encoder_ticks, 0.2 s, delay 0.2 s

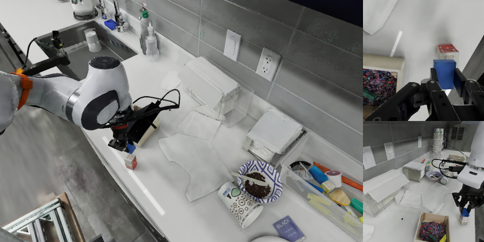R joints 32 -14 -7 -149 -2 135 -93, 375 178 102, -2 0 -100, -87 -49 2, 28. Camera 268 -296 769, 37 53 -76, 82 -57 0
2412,1883,1970,349,2030,3581,985,28

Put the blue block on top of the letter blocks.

2408,1860,1961,303,2015,3614,949,0
